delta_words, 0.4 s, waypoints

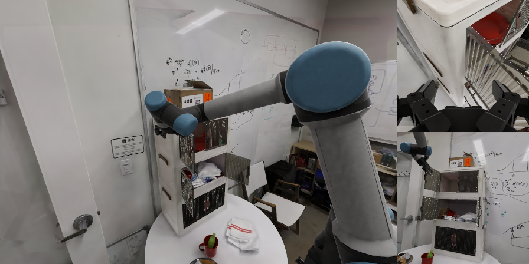R -127 261 754, 8 71 70, 99 -1 -11, 85. Camera 1016, 0 30 95, 100 1 0

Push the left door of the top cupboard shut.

R right 25 down 2 away 5 ccw 8 open 1
